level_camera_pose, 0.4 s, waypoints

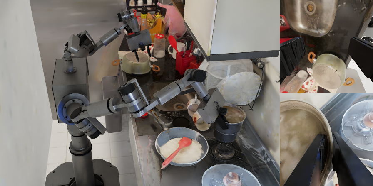R 383 942 1120, 58 80 -16, -51 19 -84, 9. L 24 973 1833, 24 97 1, -92 23 -33, 72. Camera 1196, 0 56 83, 100 0 0
R596735530558580484449519416009 L506743708524597501408523467072

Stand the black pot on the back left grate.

R596739530558580485450520416000
